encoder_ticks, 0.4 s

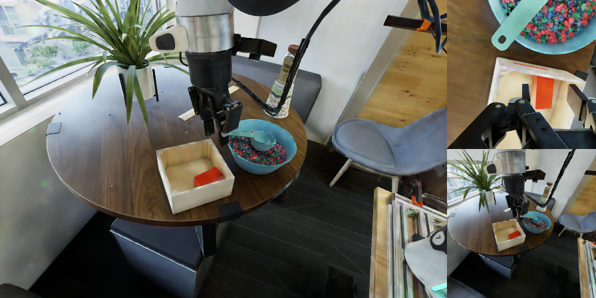R joints 0 24 22 -83 -5 96 -48, 595 206 115, -19 0 -98, -92 35 18, 46. Camera 424 514 401, 32 -66 -67, -85 -52 10
2048,2317,2303,1108,1992,3135,1502,46

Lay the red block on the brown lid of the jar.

2053,2337,2313,1082,2029,3195,1530,46
